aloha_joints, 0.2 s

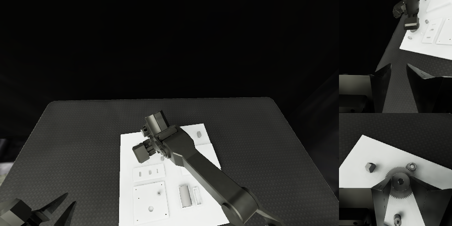R joints 30 139 116 -33 0 0, 523 50 41, 48 28 -83, 50 -87 0, 31. L joints 11 48 32 -13 21 70, 303 247 187, 87 -20 -45, -49 -42 -76, 27. Camera 232 25 602, 61 -6 -79, -7 -100 3
[0.198, 0.836, 0.563, -0.229, 0.374, 1.220, 0.31, 0.519, 2.425, 2.026, -0.576, 0.000, 0.002, 0.36]

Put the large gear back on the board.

[0.198, 0.836, 0.563, -0.229, 0.374, 1.220, 0.31, 0.519, 2.410, 2.061, -0.621, 0.001, 0.003, 0.31]
